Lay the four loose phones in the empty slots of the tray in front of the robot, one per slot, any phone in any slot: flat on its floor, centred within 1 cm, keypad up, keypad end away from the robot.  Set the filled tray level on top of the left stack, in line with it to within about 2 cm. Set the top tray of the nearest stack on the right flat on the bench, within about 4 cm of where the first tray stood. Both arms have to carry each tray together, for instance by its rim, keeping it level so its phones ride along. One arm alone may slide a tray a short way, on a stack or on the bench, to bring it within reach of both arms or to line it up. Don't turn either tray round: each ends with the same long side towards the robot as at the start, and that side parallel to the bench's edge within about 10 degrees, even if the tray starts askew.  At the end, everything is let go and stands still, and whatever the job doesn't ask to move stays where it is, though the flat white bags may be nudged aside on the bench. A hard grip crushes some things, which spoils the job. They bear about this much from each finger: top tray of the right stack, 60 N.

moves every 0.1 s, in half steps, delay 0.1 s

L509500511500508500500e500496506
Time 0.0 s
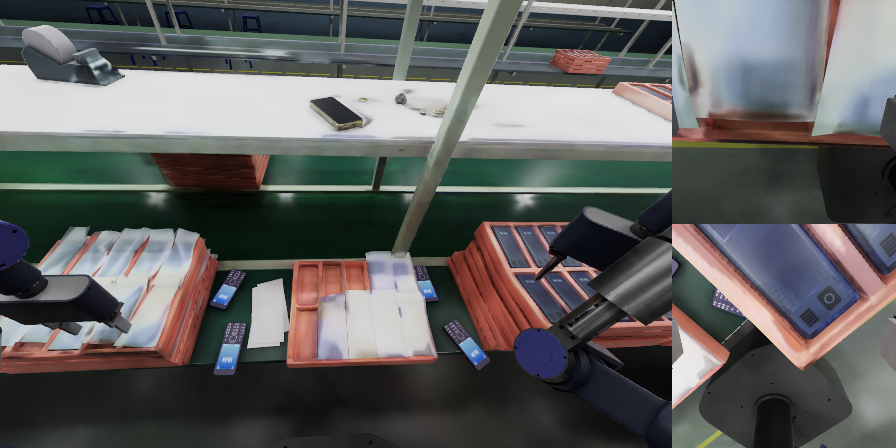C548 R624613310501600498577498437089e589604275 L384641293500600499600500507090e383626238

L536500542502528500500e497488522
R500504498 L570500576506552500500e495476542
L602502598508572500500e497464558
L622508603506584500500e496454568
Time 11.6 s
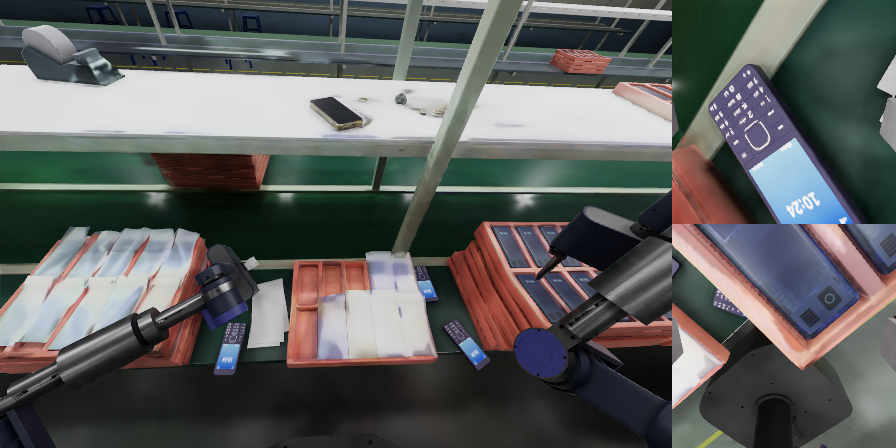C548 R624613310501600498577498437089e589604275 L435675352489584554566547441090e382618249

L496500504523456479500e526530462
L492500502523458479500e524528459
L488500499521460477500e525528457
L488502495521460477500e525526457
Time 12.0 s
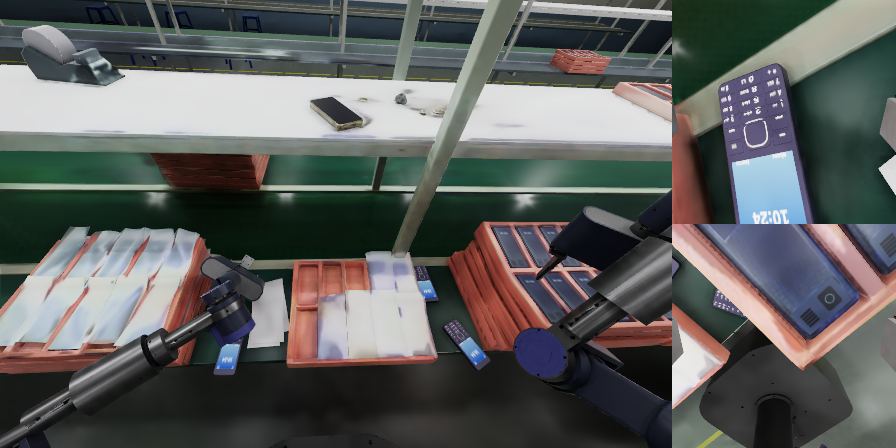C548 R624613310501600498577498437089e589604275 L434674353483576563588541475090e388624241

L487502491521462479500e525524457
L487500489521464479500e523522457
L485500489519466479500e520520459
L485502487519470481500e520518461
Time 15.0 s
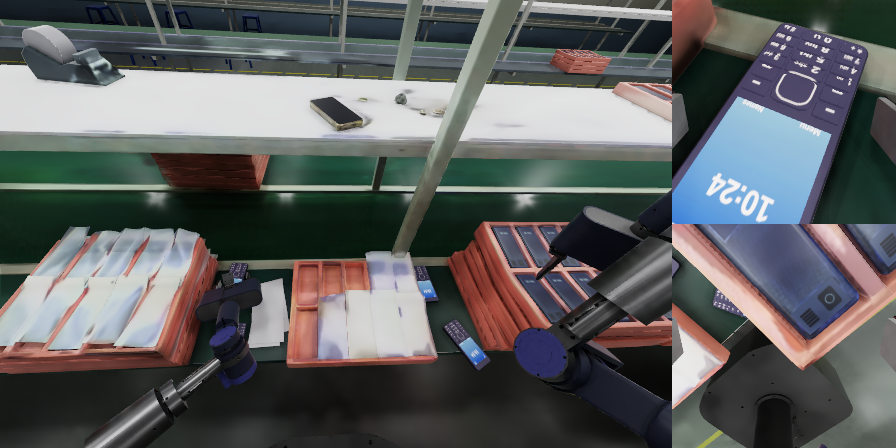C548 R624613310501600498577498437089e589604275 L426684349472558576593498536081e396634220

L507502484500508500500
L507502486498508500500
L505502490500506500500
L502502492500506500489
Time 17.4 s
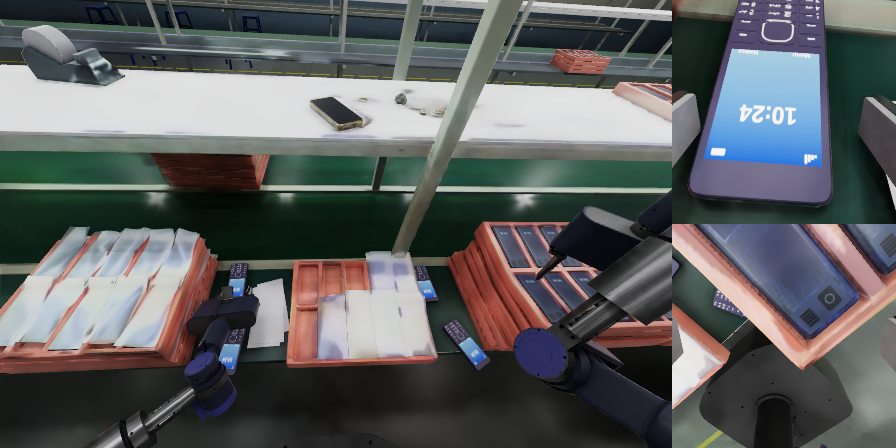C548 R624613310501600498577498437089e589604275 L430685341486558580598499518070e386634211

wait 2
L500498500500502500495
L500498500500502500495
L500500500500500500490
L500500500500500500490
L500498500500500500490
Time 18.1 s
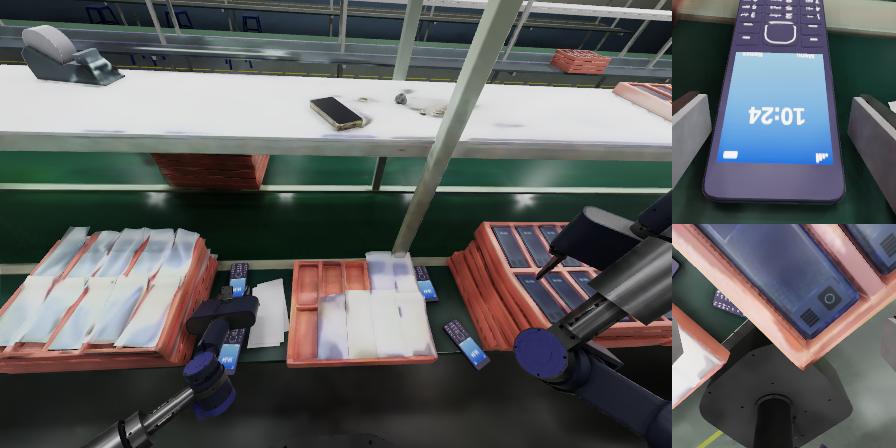C548 R624613310501600498577498437089e589604275 L430684341487558580598499517059e386634211

L500500500500500500490
L500500500500500500490
L500500500500500500495
L500500500500500500495
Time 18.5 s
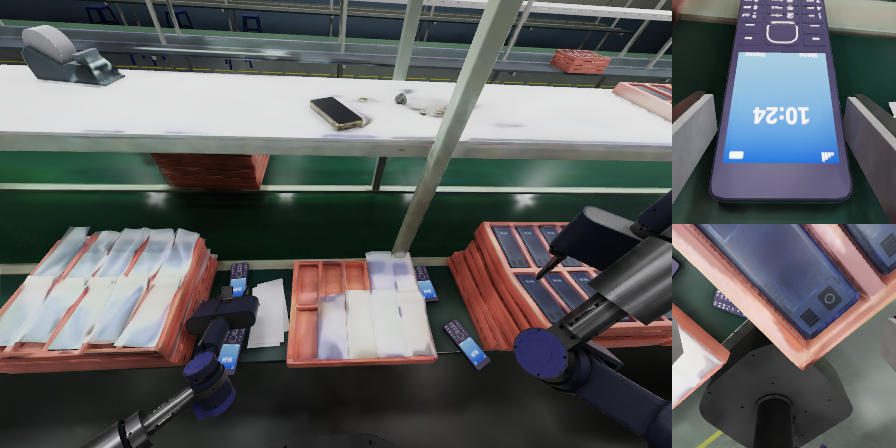C548 R624613310501600498577498437089e589604275 L430684341486558580598499517056e386634211

L500500500500500500495
L500500500500500500505
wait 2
L500488500
L500476500
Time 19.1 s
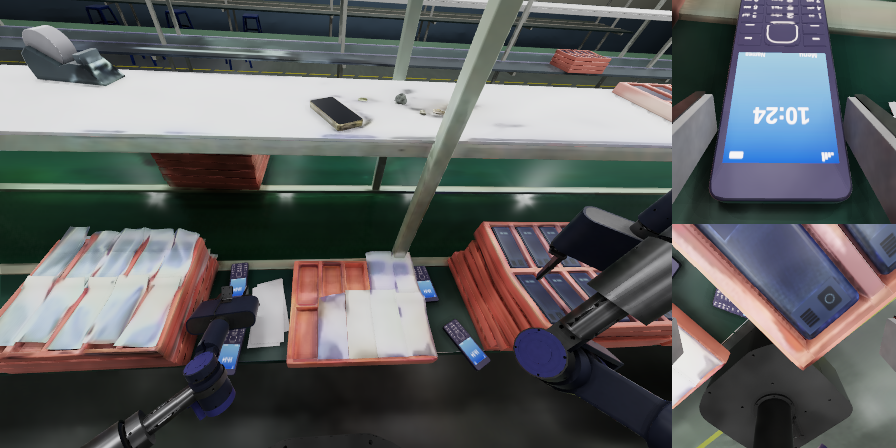C548 R624613310501600498577498437089e589604275 L430684341487558580598499517056e386634211

L500472500
L500472500
L500472500
L500482500
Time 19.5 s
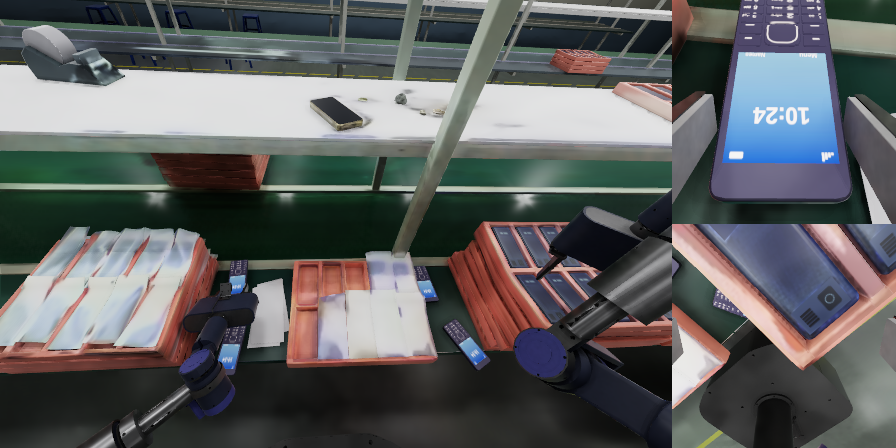C548 R624613310501600498577498437089e589604275 L431678340487558580599499517056e385634211

L500484500
L498476500
L498472502
L500472502
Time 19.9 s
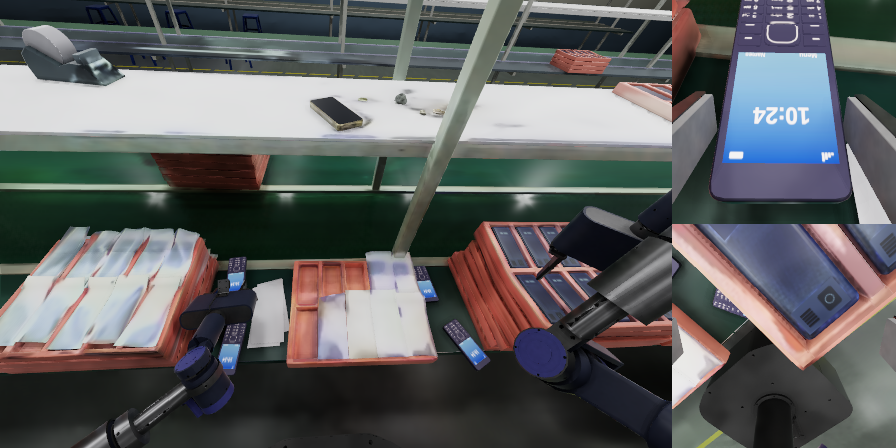C548 R624613310501600498577498437089e589604275 L431674340487558580599499517056e385634211

L500472500
L500482500
L500494500
hold
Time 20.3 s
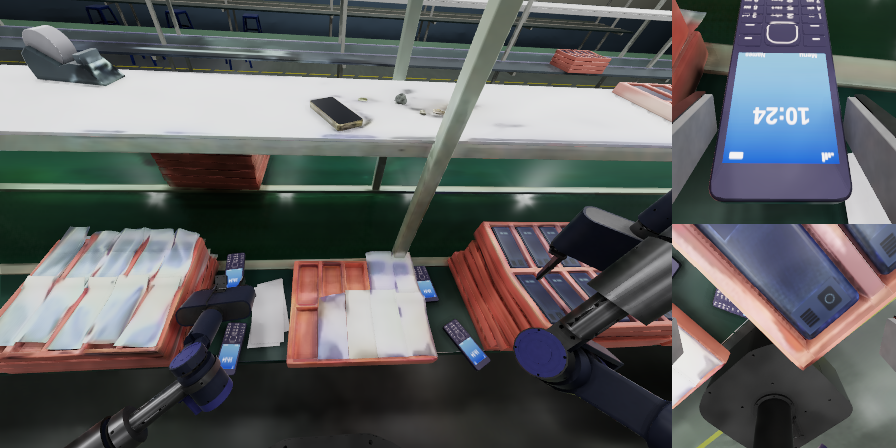C548 R624613310501600498577498437089e589604275 L431669340487558580599499517056e386634212

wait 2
L536504500498502498500e519502511
L628512496496506496500e568502540
L723504491496512496500e620494569
L761480484498516500500e646482579
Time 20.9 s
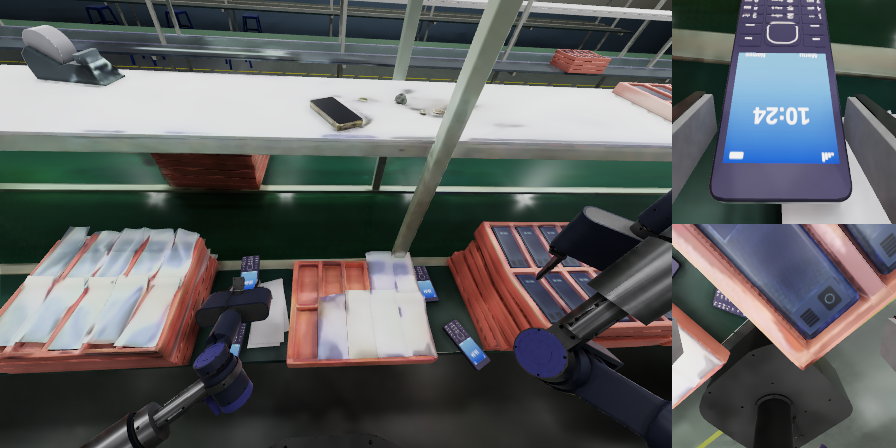C548 R624613310501600498577498437089e589604275 L448671340490560579599498515056e394634217

L733454482504514502500e634472570
L651456485506510502500e590476543
L564476494504504502500e537488516
L512494501
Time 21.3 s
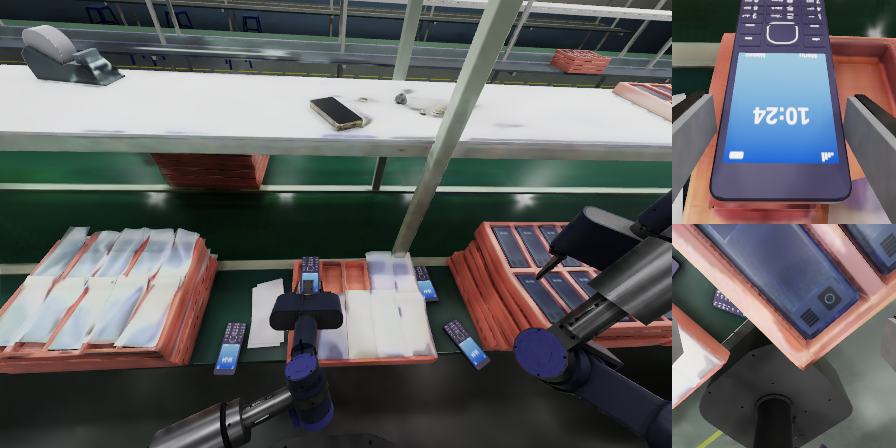C548 R624613310501600498577498437089e589604275 L489664336496559581600498506056e417630229

hold
hold
hold
L494506502488502499500
L490510503476502499500
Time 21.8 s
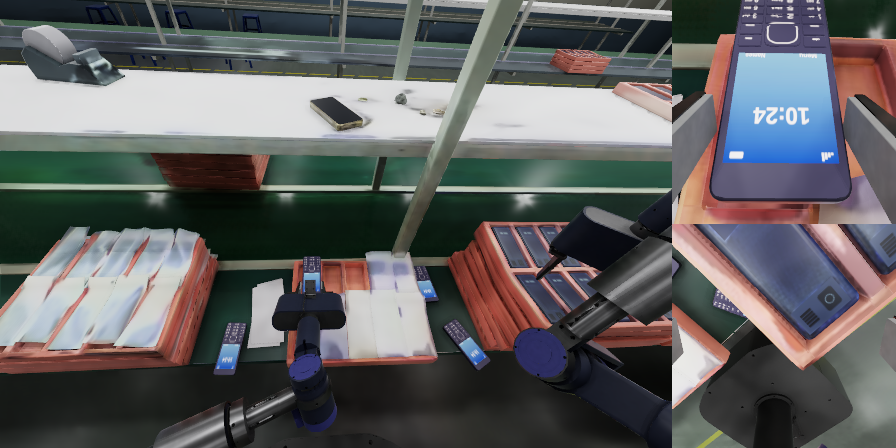C548 R624613310501600498577498437089e589604275 L489664336496560580600499506056e418629230

L488510505474500496500
L488510503474500498500e495482544
L494512502484500499500e488486537
L498512504
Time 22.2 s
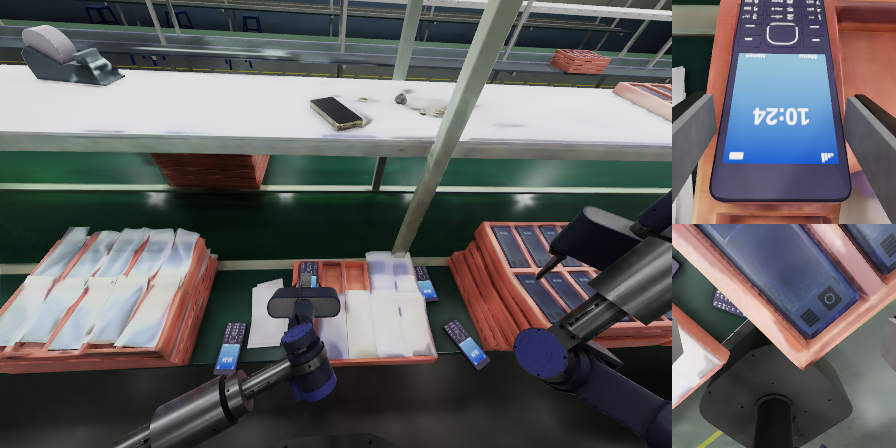C548 R624613310501600498577498437089e589604275 L487667337497573568600499505056e418627235

L500514502
L500514500
L498512500
L498510500e483496513
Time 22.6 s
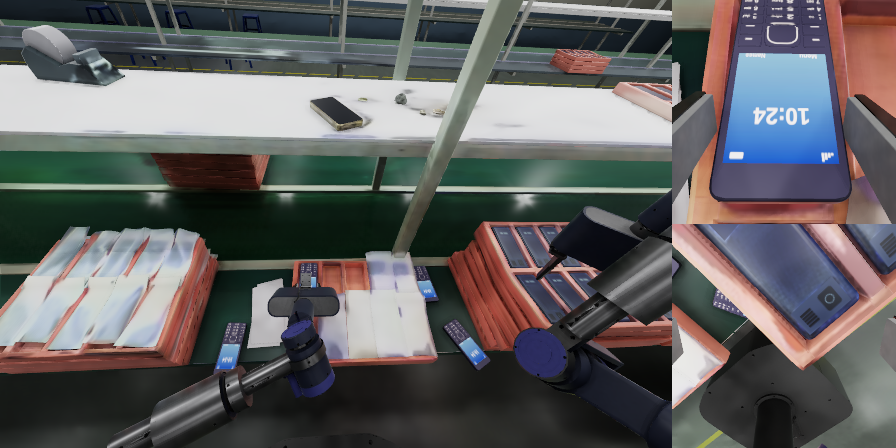C548 R624613310501600498577498437089e589604275 L486669337498574567600499505056e417626237

L500510500e483494517
L500508502
L498508502
L500508500
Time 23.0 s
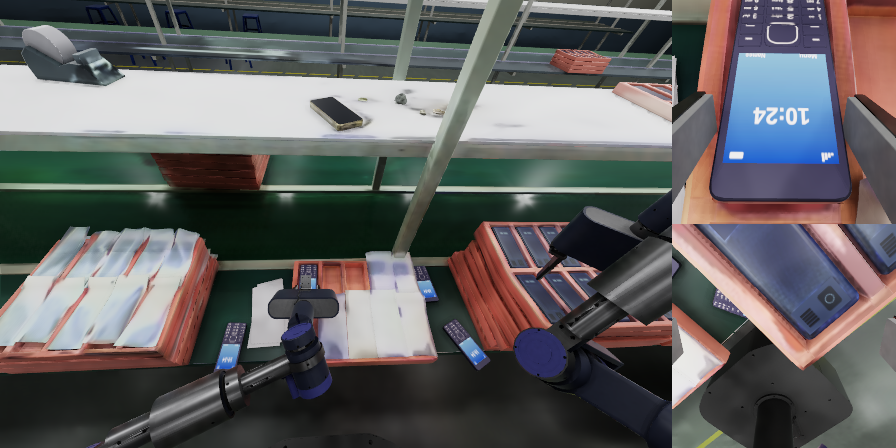C548 R624613310501600498577498437089e589604275 L486672337497574567600499505056e415626239

L500508500
L500506500
Le489496511
L500502502e487494515
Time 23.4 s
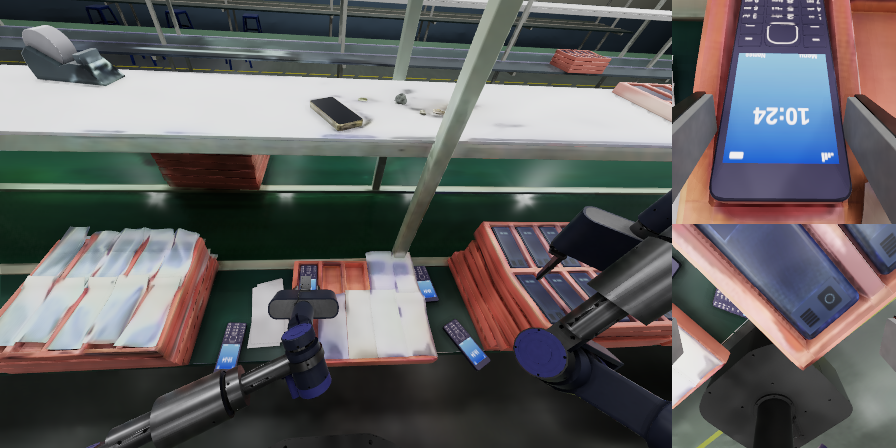C548 R624613310501600498577498437089e589604275 L486673337498574567600499505056e415626239

L498500506
L500500506
L500502504
L500502504
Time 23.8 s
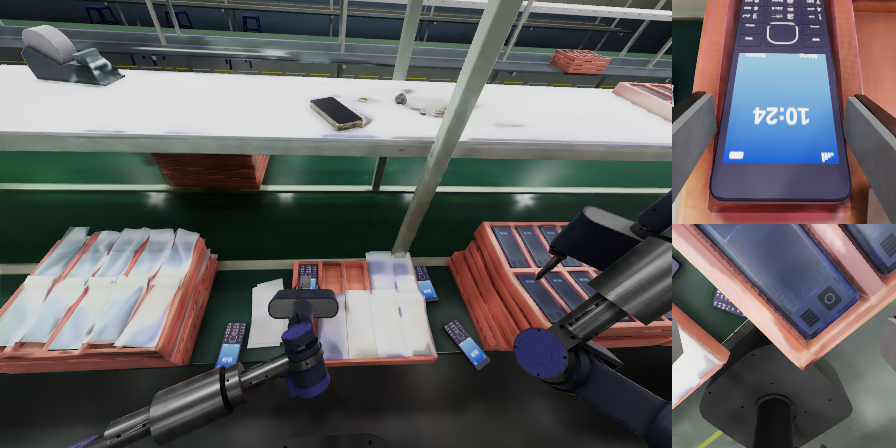C548 R624613310501600498577498437089e589604275 L486673338497574567600499505056e414625241

L500500504
L500500504
L500500504e491494512
L500502506e491494513
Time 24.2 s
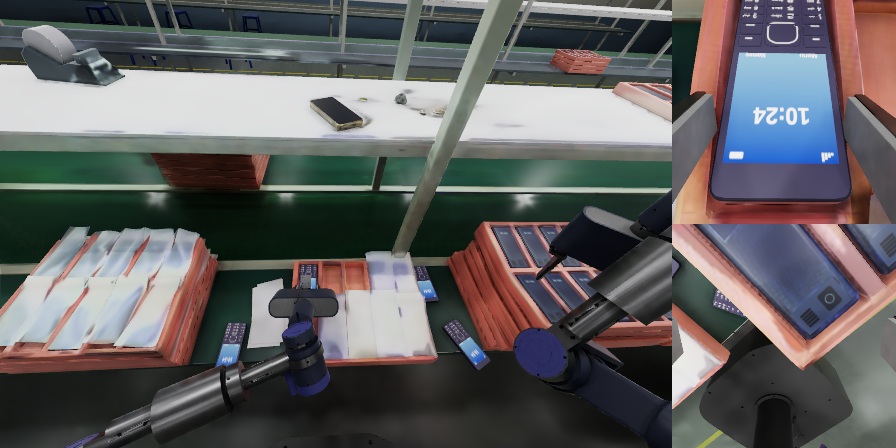C548 R624613310501600498577498437089e589604275 L486674339497574567600499505056e414624242

L500500506
L500500504
hold
hold
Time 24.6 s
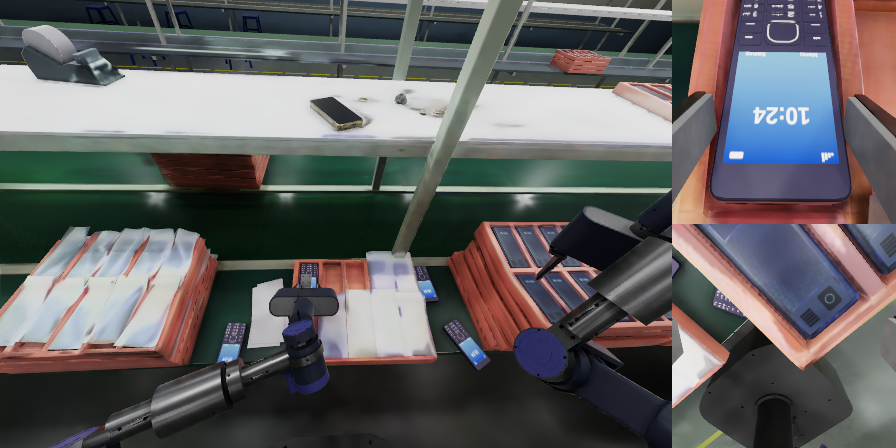C548 R624613310501600498577498437089e589604275 L486674339498574567600499505056e413624243

hold
hold
L500500500500500500514
L500500500500500500512
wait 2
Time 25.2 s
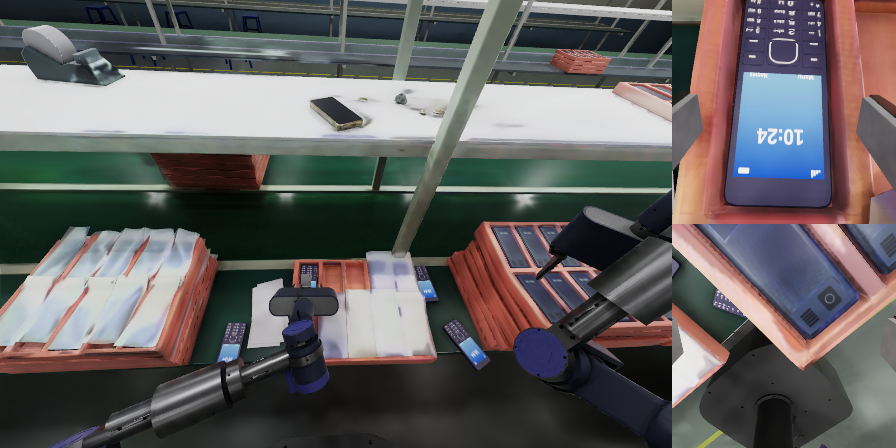C548 R624613310501600498577498436089e589604275 L486674340498574567600499505068e413624243

hold
hold
L500488500500500500512
L500476500500500500512
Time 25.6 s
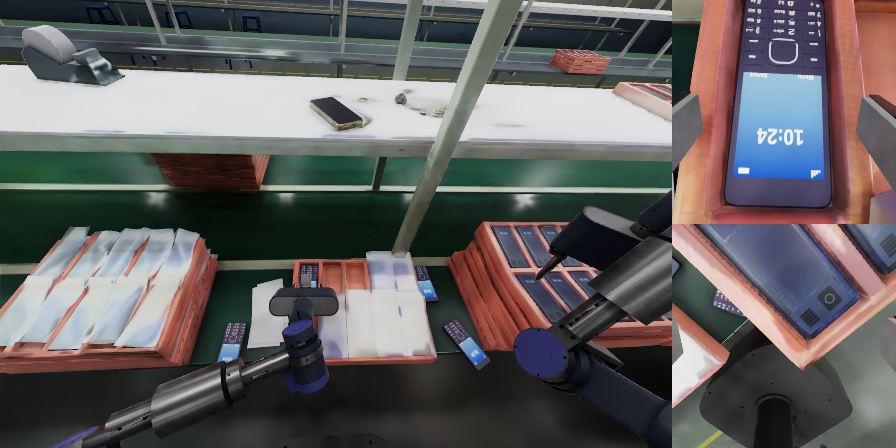C548 R624613310501600498577498436089e589604275 L486673340497574567600499505072e413623244

L502472500
L502472500
L500470500
L500472500
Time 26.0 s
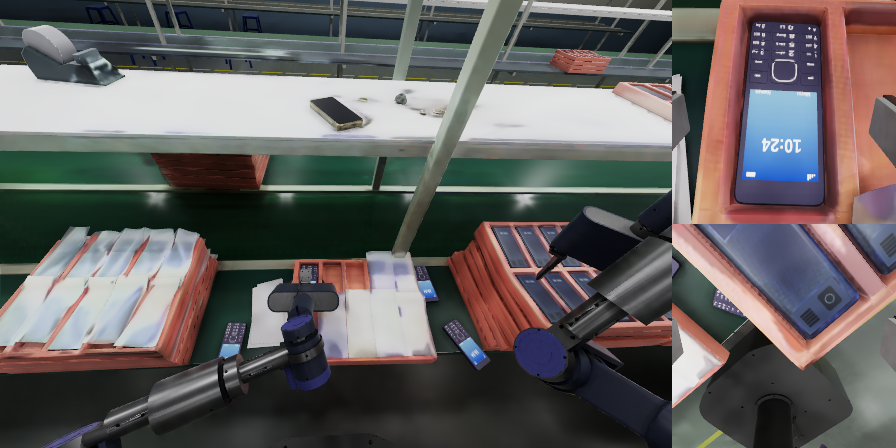C548 R624613310501600498577498436089e589604275 L486668340497574567600499505080e414623245

L500472500
L500478500
L502490500e493494512
Le493496510
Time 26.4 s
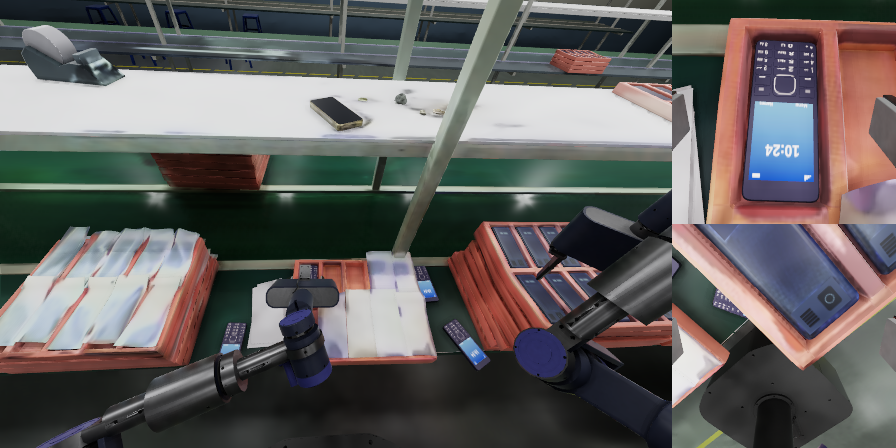C548 R624613310501600498577498436089e589604275 L486663340497574567600499505080e414622246

hold
hold
hold
L482506497504500502500e482506493
L439518486512496505500e445518479
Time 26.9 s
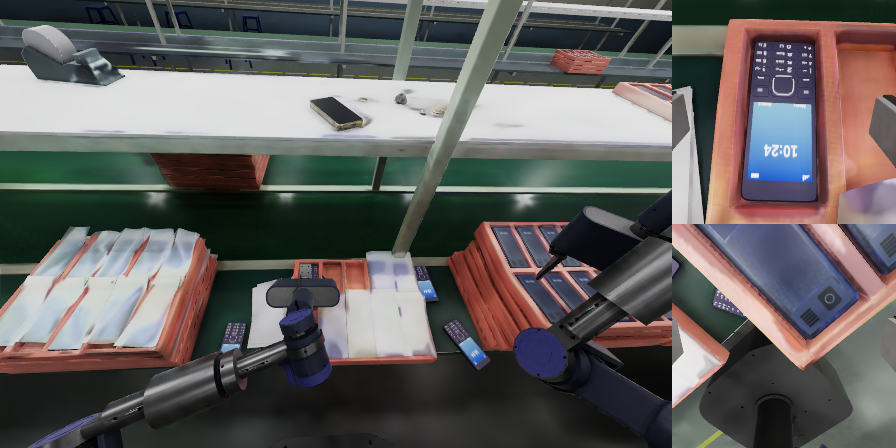C548 R624613310501600498577498436089e589604275 L485662340497574568600499505080e411622246

L392534463521492509500e400526458
L362544432527492512500e364526436
L354546397527498510500e339518418
L366540366524506505500e331500410
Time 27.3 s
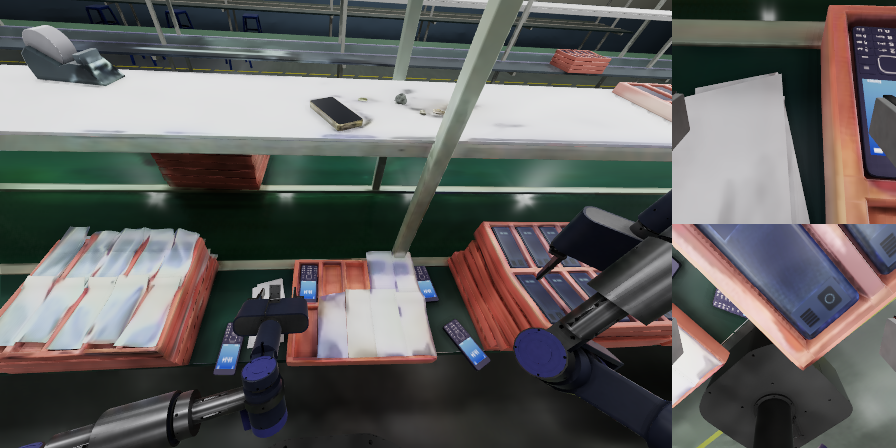C548 R624613310501600498577498436089e589604275 L463669329490561579599502510080e390626237

L385532347518510499500e339482408
L407522344512512497500e359468417
L434514370504512494500e396466436
L459508417502508496500e436474462
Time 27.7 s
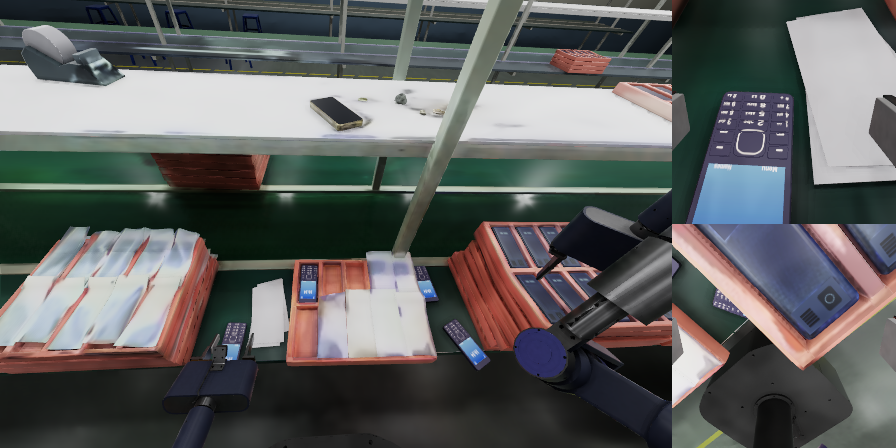C548 R624613310501600498577498436089e589604275 L441674299497550586600499504080e360623220

L484504467e477490485
L496500496
hold
hold
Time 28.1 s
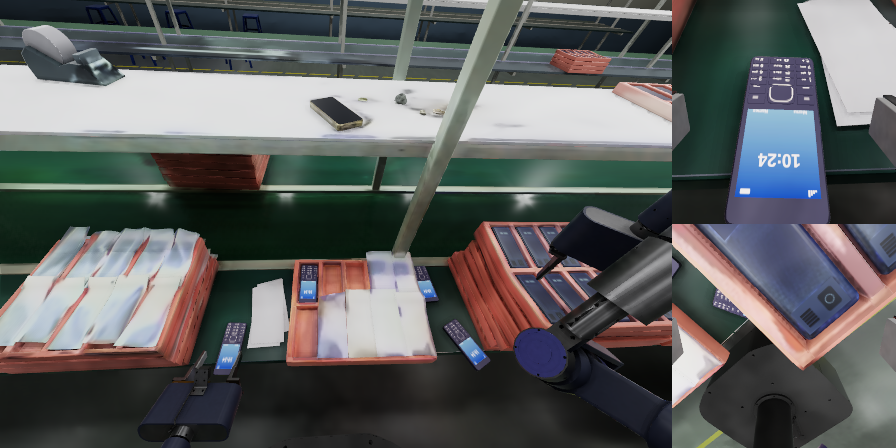C548 R624613310501600498577498436089e589604275 L437674292500549587600498502080e353620216

hold
R504500504502500498500e502502500
R513500517507496490500e510510497
R526500534513492483500e521518491
R535498550520490475500e529526486
R534494566524486469500e537534480
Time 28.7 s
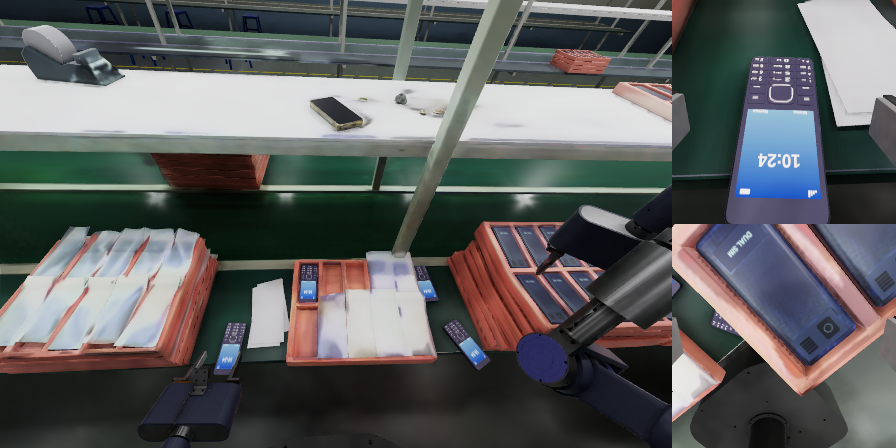C548 R627613315510599506579495439089e592607274 L437674292500549587600498502080e353620216

R525490578528482468500e547538477
R509490587532478468500e554542471
R487492591534472472500e558544465
R459498588533466476500e562542462
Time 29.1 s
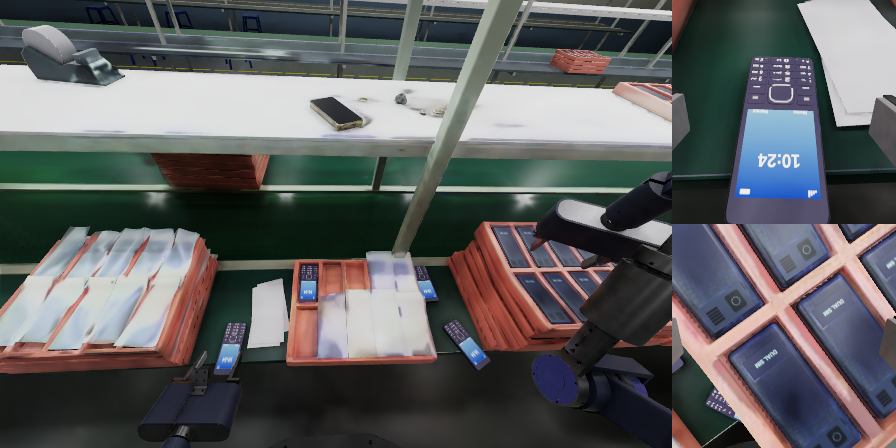C548 R630611333530590531586489449089e602615268 L437674292500549587600498502080e353620216

R431508580531462482500e567542458
R404524564527458488500e569538456
R385542543520458495500e569534454
R375558517514460501500e567528456
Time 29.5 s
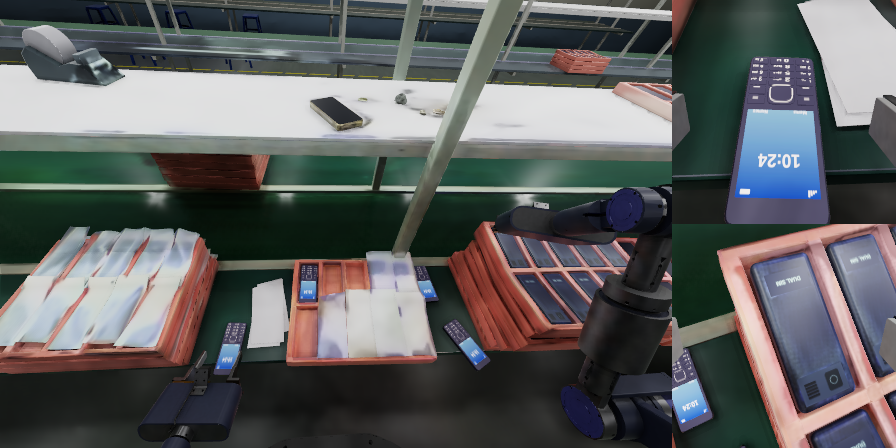C548 R613613349526577559595488473089e615624259 L437674292500549587600498502080e353620216

R374568494508460506500e565524456
R381576475501464510500e559518457
R396574462497470510500e550514463
R414568457495476510500e542510468
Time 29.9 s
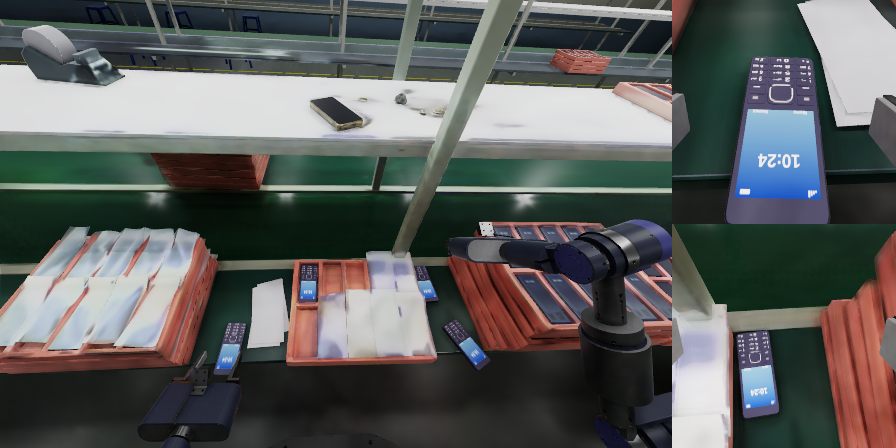C548 R587628347504574567600495500089e628628250 L437674292500549587600498502080e353620216

R440550462495484510500e531506478
R467530476496490506500e519502487
R488512491e506500496
hold
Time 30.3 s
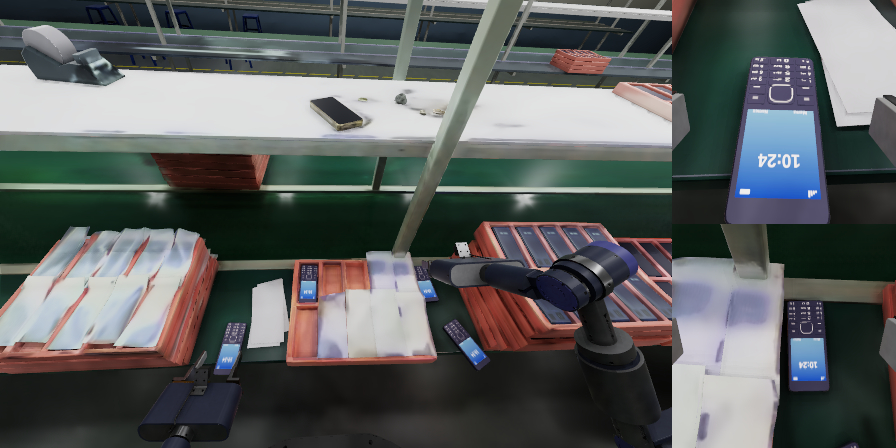C548 R575637340493576565599500511089e634630246 L437674292500549587600498502080e353620216

hold
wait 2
R502506504502500500500e506500498
R507524514506502498500e527500490
R515548521510502499500e551496483
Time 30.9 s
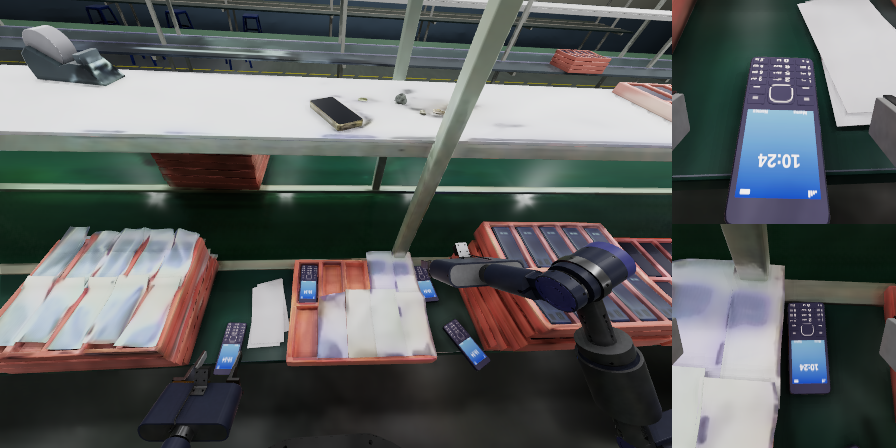C548 R575638341493575566599501510089e636630245 L437674292500549587600498502080e353620216

R521568523512500499500e572494474
R527582520512500499500e578488471
R529586512510498501500e580484469
R530584502508494500500e576482470
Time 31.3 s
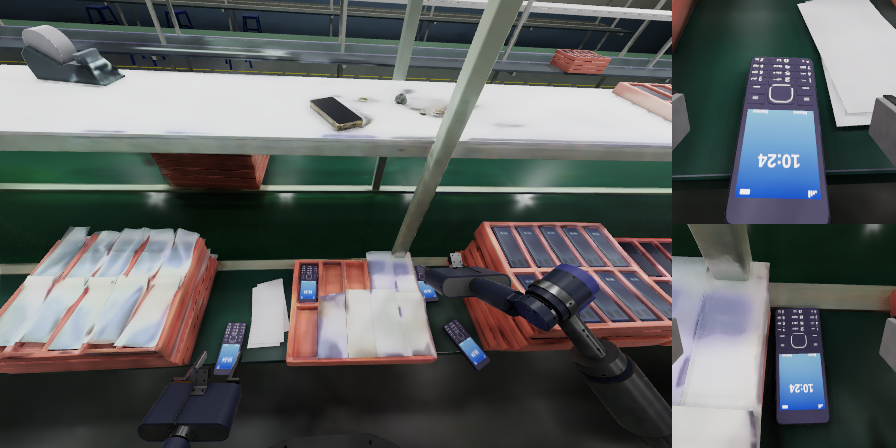C548 R579653346493569572600500510089e650628240 L437674292500549587600498502080e353620216

R526568496506494500500e560484476
R516544495e535488484
R508518496e514496495
hold
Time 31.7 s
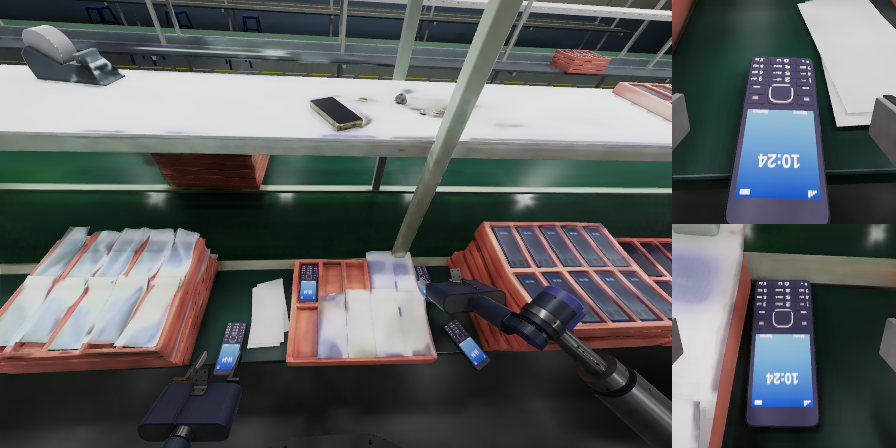C548 R584665345490567574599500512089e660625236 L437674292500549587600498502080e353620216

hold
hold
hold
R502512498500500500478
R506522498500500500478
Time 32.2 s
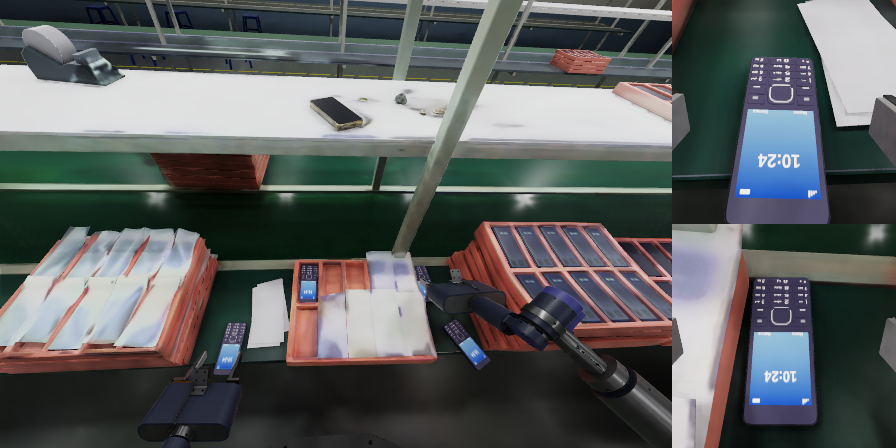C548 R584666345490566574599500513082e661625235 L437674292500549587600498502080e353620216

R506526496500500500493
R506528496
R506528496
R506528496
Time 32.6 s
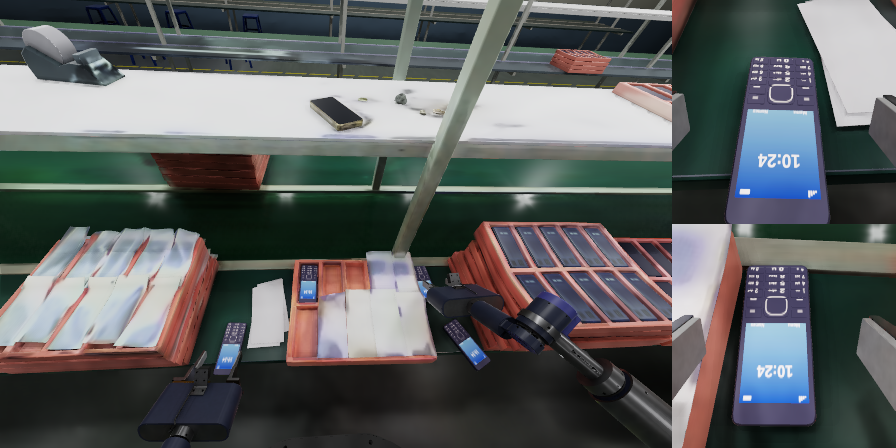C548 R585671345490566574599500512068e662626233 L437674292500549587600498502080e353620216

R504522498
R500522498
R498524498
R500528500
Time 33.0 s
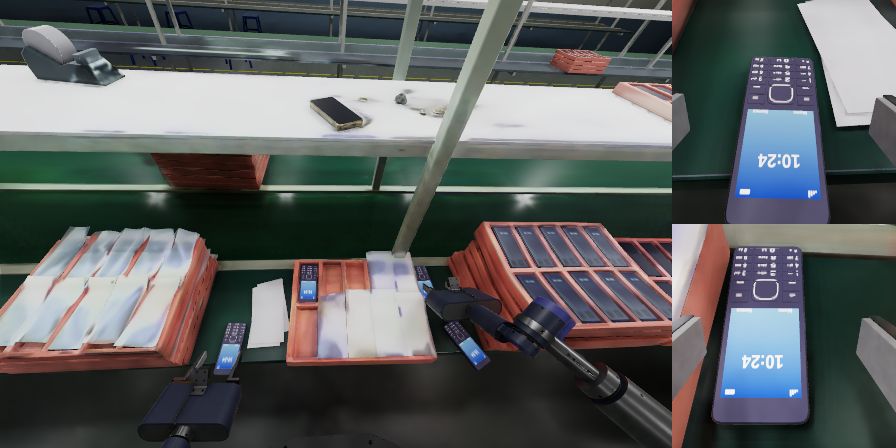C548 R587676345491566574599500512068e662626232 L437674292500549587600498502080e353620216

R500520500
R490508499
R480502499
R478502499
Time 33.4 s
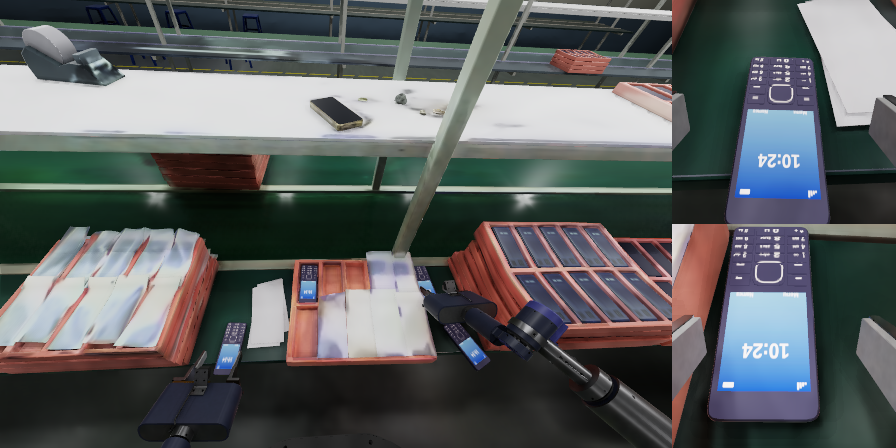C548 R585679345491566574599500512068e661627231 L437674292500549587600498502080e353620216

R482500501
R482500501
R484500499
R484500499
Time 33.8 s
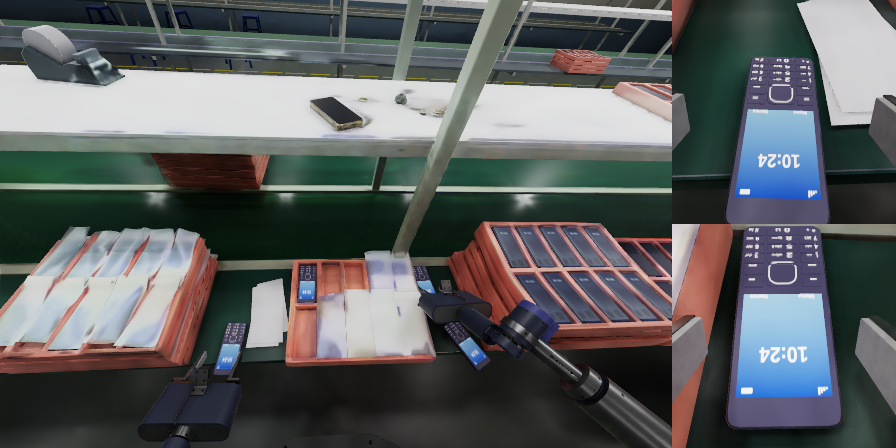C548 R583680345492566574599500511067e657628232 L437674292500549587600498502080e353620216

R484500499
R488502497
R494502498
R496500498
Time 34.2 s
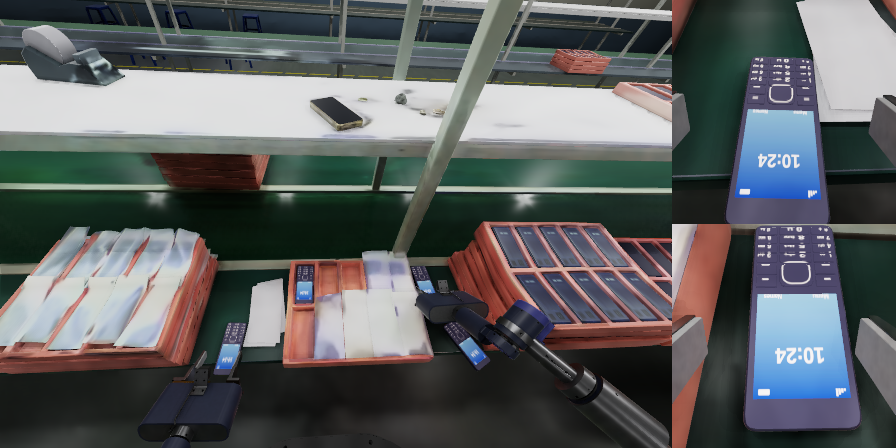C548 R581680345492567574599500511067e656629232 L437674292500549587600498502080e353620216

R502500498
R504500498
R508500500
R508500500
